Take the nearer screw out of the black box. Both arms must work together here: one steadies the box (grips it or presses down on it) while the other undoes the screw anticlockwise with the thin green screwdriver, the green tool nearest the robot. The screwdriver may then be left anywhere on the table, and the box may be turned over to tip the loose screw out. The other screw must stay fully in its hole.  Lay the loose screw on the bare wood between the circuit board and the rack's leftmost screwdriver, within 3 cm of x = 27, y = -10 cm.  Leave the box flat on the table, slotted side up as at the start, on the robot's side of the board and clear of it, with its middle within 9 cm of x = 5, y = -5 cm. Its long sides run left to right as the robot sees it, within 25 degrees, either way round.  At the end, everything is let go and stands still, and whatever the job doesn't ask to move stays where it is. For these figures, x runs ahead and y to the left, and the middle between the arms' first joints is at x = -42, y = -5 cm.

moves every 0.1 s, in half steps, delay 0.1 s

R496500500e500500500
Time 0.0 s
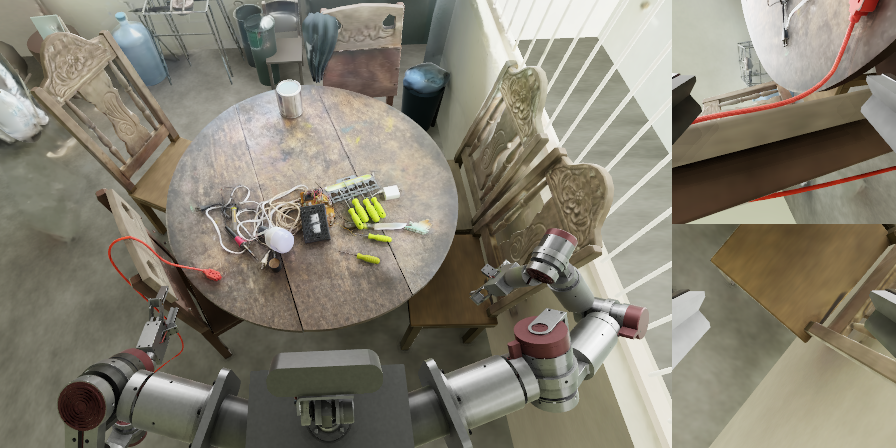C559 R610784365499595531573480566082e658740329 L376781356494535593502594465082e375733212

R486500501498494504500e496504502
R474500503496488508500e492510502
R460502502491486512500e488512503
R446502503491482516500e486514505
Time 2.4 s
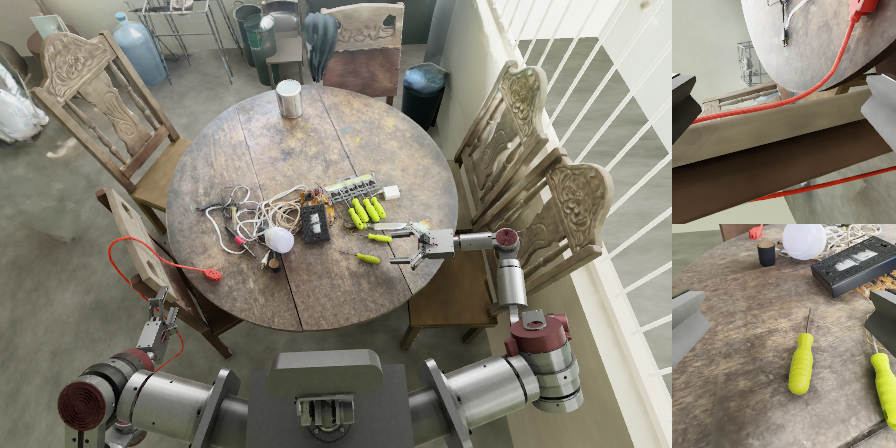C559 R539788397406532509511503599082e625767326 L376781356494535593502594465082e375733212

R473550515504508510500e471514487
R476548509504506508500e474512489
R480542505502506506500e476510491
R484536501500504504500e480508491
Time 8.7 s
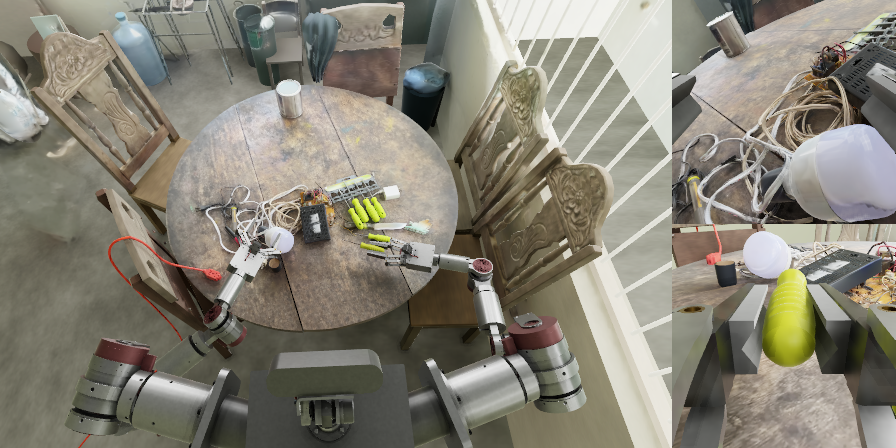C559 R527797403405516527528500596022e613775315 L447777417529525592586537464082e379776291

L571464567492504496500e520458629
L553462565492502500500e519450617
L535462562494500504500e517446603
L523462555494496504500e516444589
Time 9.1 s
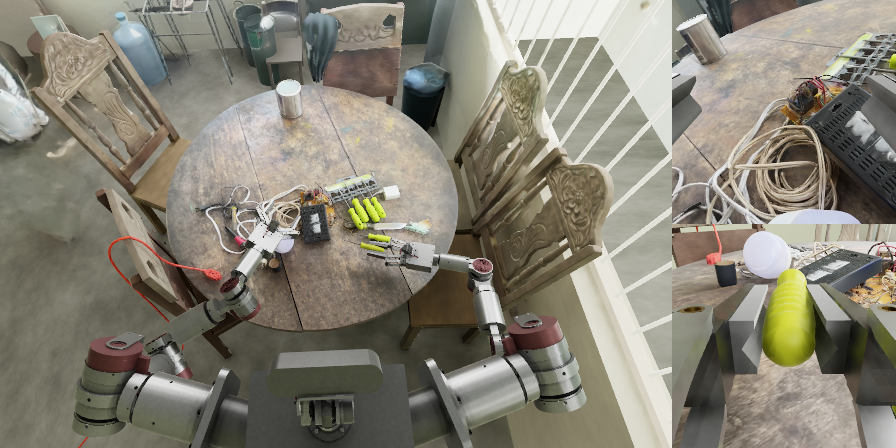C559 R527797403405516527528500596022e613775315 L461772430532531590586531459082e383768316

L512464549496494504500e512446575
L504464542498494504500e509450560
L498472534498496504500e506458546
L497476526498496504500e504470532
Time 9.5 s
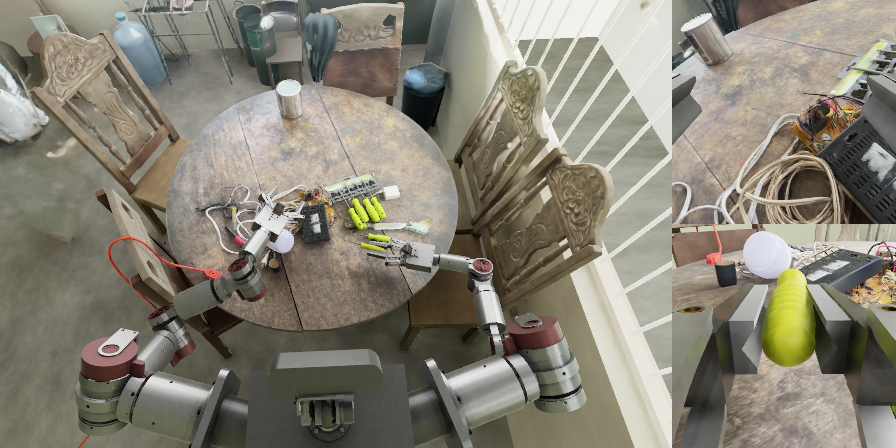C559 R527797403405516527528500596022e613775315 L463766439527535589586532461082e386759330

L497486516e503482518
L502492506e500492506
hold
hold
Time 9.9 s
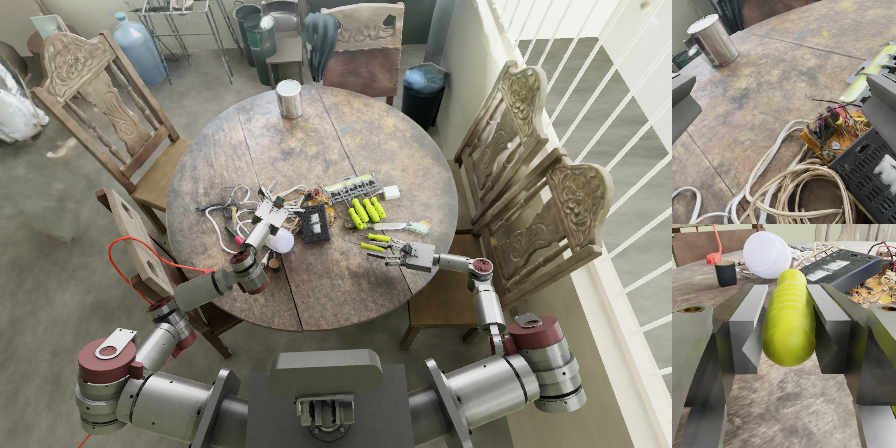C559 R527797403405516527528500596022e613775315 L462764442526536590587533462082e387755334

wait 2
L508510498498502500500e502498502
L530538497490502500500e518492509
L556568495480502499500e539480518
L577588490474500497500e557468525
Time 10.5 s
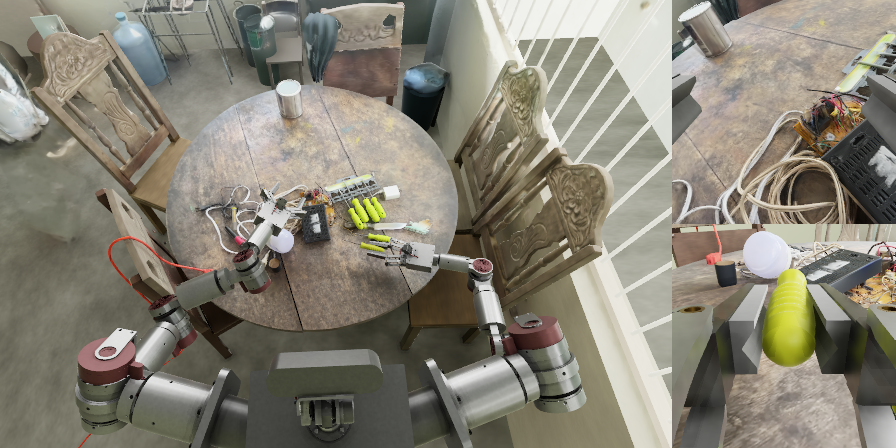C559 R527797403405516527528500596022e613775315 L465770442525541587587531460082e389753336

L577594488470496499500e569458527
L566590491470492501500e579450528
L552572498474484499500e583444524
L532548508478478497500e581440518
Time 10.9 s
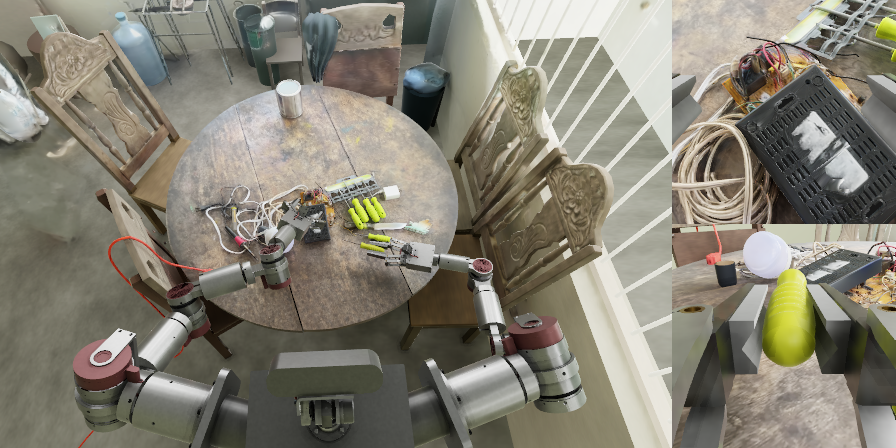C559 R527797403405516527528500596022e613775315 L478791440521559578589520460082e403745341

L515520517484476497500e578440510
L503496524492474496500e568444503
L497478526496476494500e556452499
L495472522500480494500e542464498
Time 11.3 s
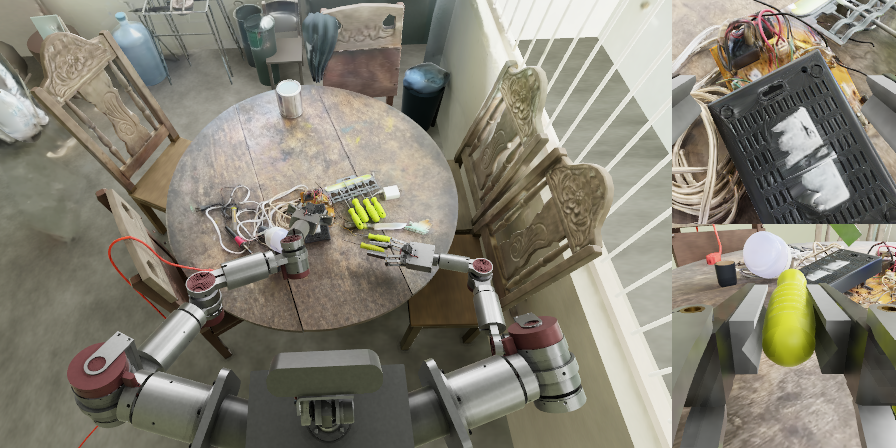C559 R527797403405516527528500596022e613775315 L479796444509567574596514476082e417734343

L499478514500488494500e526478497
L502488506e510490498
hold
hold
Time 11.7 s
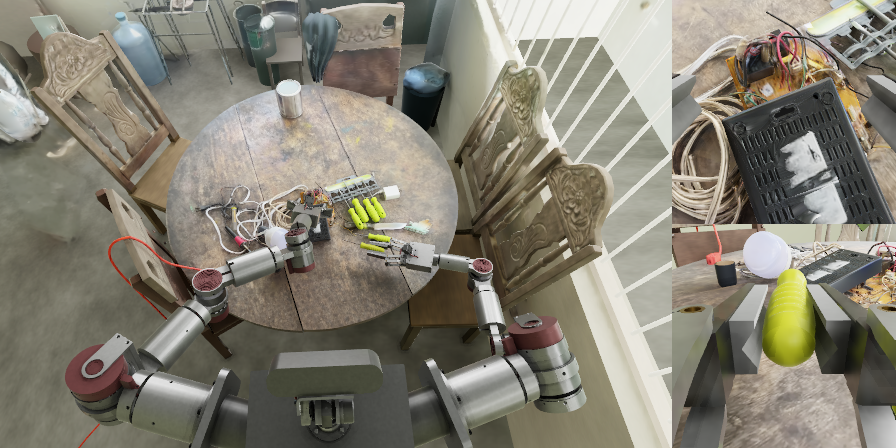C559 R527797403405516527528500596022e613775315 L478792447505567574598511483082e422730342

hold
hold
L502502500500500500484
L502504500500500500484
L502506500500502500489
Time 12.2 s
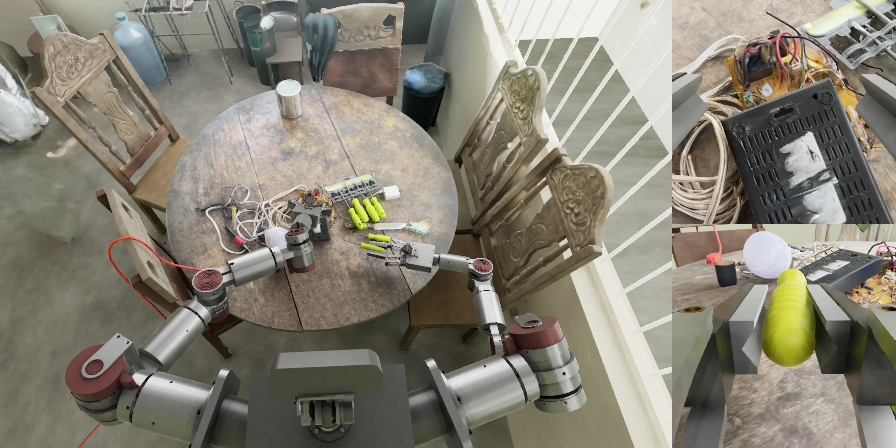C559 R527797403405516527528500596022e613775315 L479792447505567574598511483073e422730342

L500506502
L498506502
L500506502
L500506502500502502500
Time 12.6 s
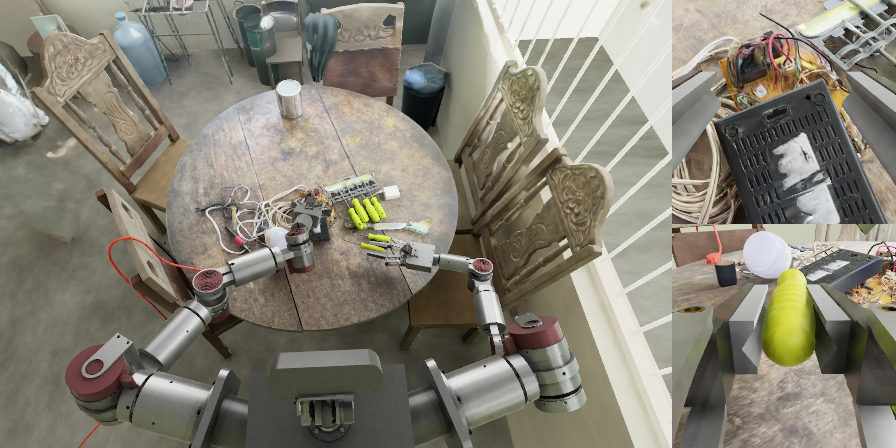C559 R527797403405516527528500596022e613775315 L479793447507567574598510482067e422730342

Le494490508
L500504500500502500485e492488510
L496500506502502500485
L498504504500500500490
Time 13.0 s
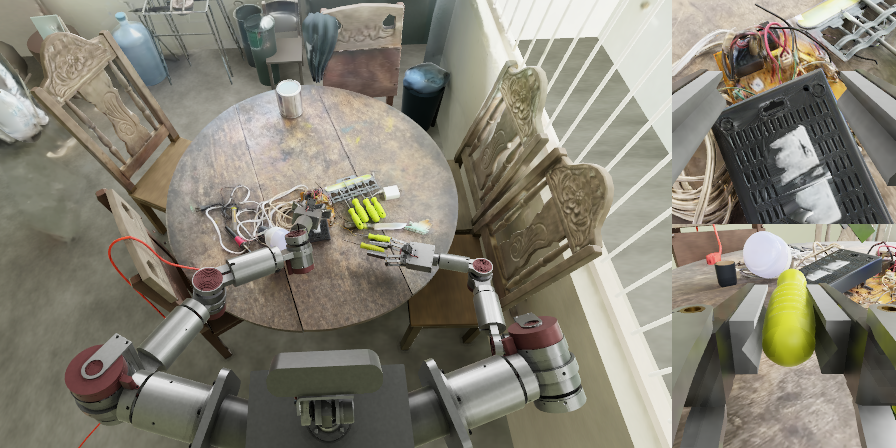C559 R527797403405516527528500596022e613775315 L480795446507567574598511481057e422729343

L500506502
L502506500500502500500
L502504500e492496506
L500504502
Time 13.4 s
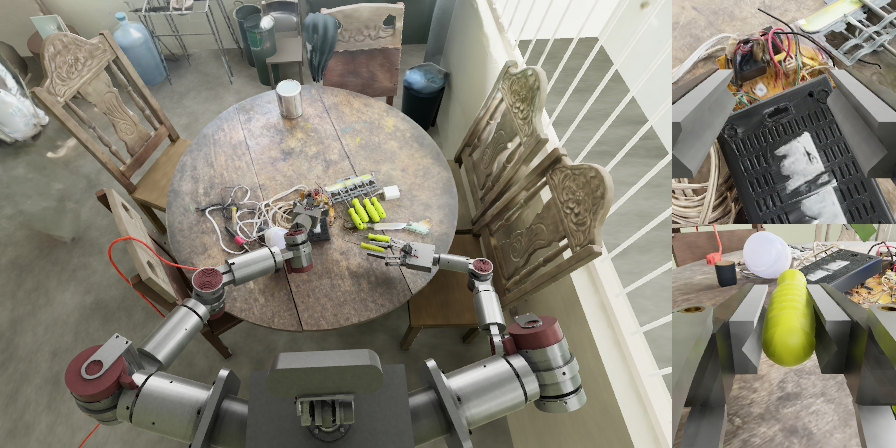C559 R527797403405516527528500596022e613775315 L480795447508567574597511480052e422729343

L496504504
L500504502500502500484
L500504502500502500484
L498504502500500500490
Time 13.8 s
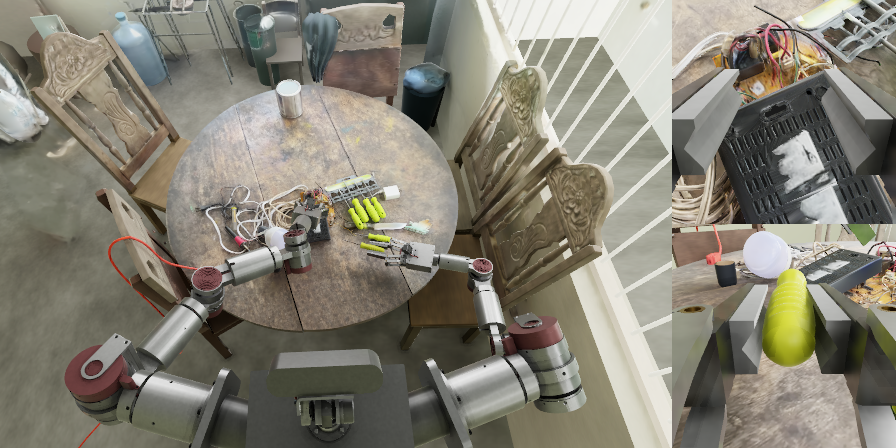C559 R527797403405516527528500596022e613775315 L480796447509567574597511479041e421728343

L500506502
L502506502500502500500
L502506500e492492508
L500506502e492492508
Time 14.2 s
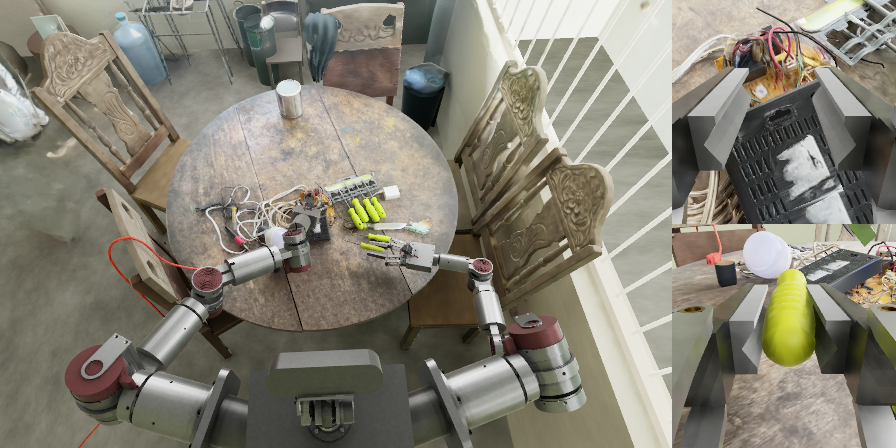C559 R527797403405516527528500596022e613775315 L480797448509567574597511478036e421729343

L496500506
L500500502502502500488
L500504500502502500488
L498506502500502500493
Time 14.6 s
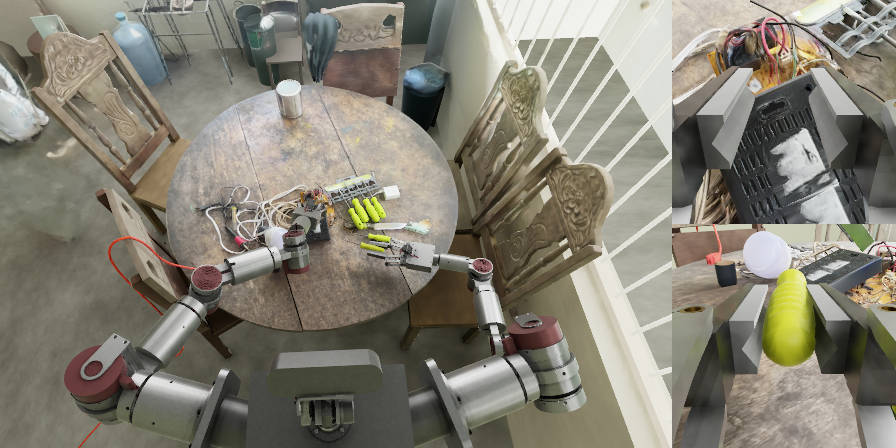C559 R527797403405516527528500596022e613775315 L480798448510567574597511478028e421728344

L500506502
L500504502
L500506500
L500504500
